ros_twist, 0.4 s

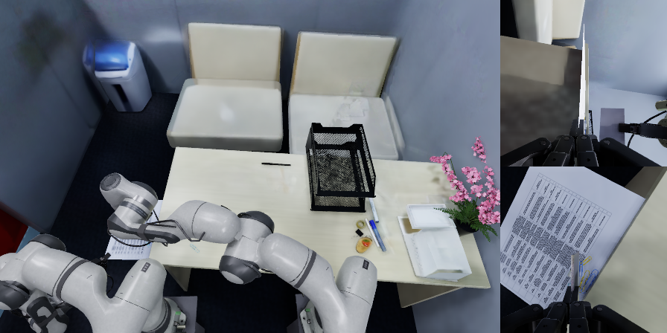R 346 416 86, 1 -1 -100, 42 -91 1, 2. L 258 585 -52, 76 -64 12, 2 21 98, 2. Camera -143 -1 1271, 54 -3 -84, -2 -100 2

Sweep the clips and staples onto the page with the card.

right_twist: {linear: {x: 0.000, y: 0.002, z: 0.001}, angular: {x: 0.00, y: 0.00, z: 0.00}}
right_gripper: {position: 0.000}
left_twist: {linear: {x: 0.000, y: 0.000, z: 0.000}, angular: {x: 0.00, y: 0.00, z: 0.00}}
left_gripper: {position: 0.000}
